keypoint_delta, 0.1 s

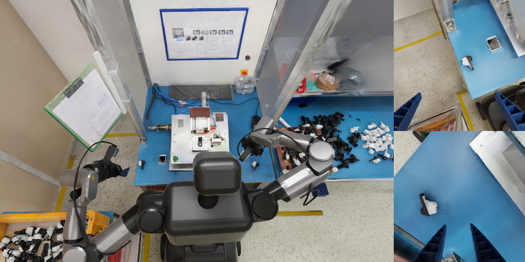R 297 1119 505, 0 100 5, -78 -3 63, 35. L -389 1020 386, 17 83 54, 95 2 -32, 101. Camera 1213, 0 87 50, 100 0 0

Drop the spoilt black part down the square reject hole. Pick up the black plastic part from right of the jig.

R529534456533490479516508470
